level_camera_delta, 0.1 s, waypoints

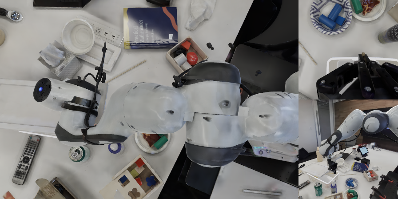R -183 1100 169, 32 95 -5, -13 0 -99, 5. Camera 1264, 0 98 20, 100 0 0

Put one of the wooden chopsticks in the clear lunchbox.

R449526506500501498495
